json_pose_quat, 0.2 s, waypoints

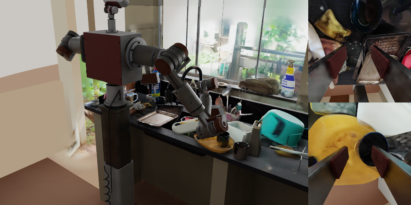R 373 -487 109, 25 -30 -92, -6 -95 30, 39. L 618 215 143, 5 -17 -98, 25 -95 18, 42. Base. Camera -1127 -1173 867, 74 58 -34, 62 -79 0
{"right": {"position": [0.373, -0.487, 0.109], "rotation": [0.152, 0.980, -0.009, 0.127], "gripper": 0.039}, "left": {"position": [0.618, 0.215, 0.143], "rotation": [0.090, 0.987, 0.129, 0.014], "gripper": 0.042}, "base": [0.000, 0.000, 0.000]}

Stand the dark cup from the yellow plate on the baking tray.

{"right": {"position": [0.375, -0.489, 0.100], "gripper": 0.040}, "left": {"position": [0.618, 0.216, 0.143], "rotation": [0.090, 0.987, 0.130, 0.015]}}
